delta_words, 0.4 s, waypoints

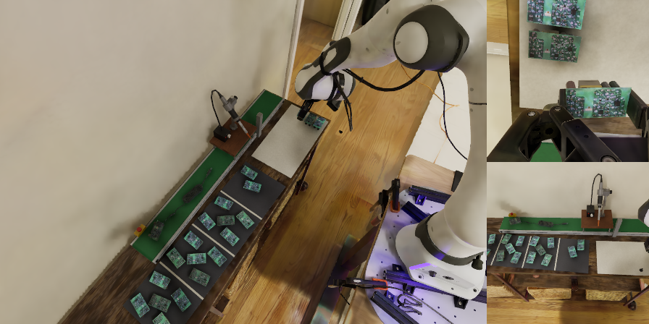R 245 904 774, -15 99 7, -45 -1 -89, 61. Camera 993, 0 86 51, 100 0 0

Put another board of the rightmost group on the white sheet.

R right 9 down 23 away 50 cw 7 close 40
